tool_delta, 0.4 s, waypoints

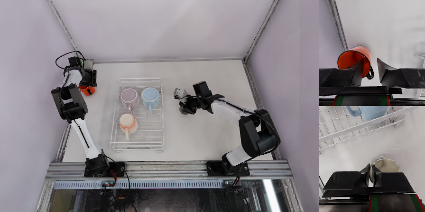R 100 858 483, -65 70 29, 33 -8 94, 7. L -458 886 692, 2 84 54, 99 4 -10, 42. Camera 953, -3 86 51, 100 4 0

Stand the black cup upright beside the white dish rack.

R500500500500500500493 L497499501501499498499
